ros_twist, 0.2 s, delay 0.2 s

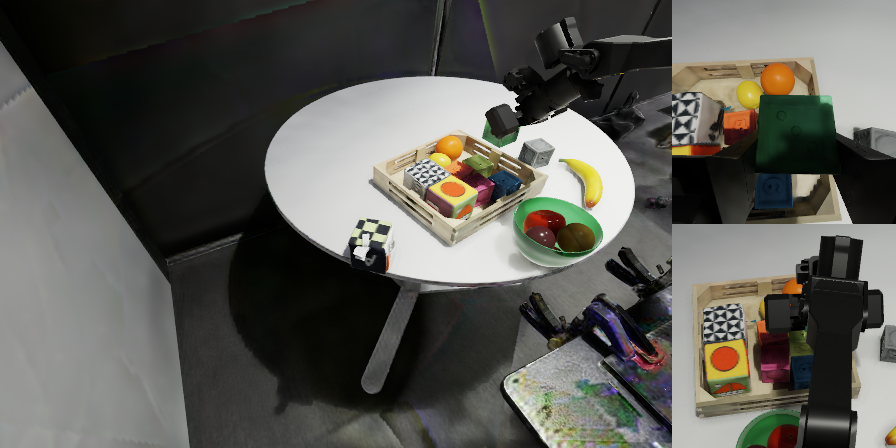R 611 -49 154, 61 6 -79, 8 -100 -1, 43. Camera 105 549 569, 67 -24 -70, -39 -92 -7

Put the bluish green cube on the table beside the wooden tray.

twist: {linear: {x: -0.146, y: -0.342, z: -0.058}, angular: {x: 0.03, y: 0.03, z: 0.27}}
gripper: {position: 0.000}
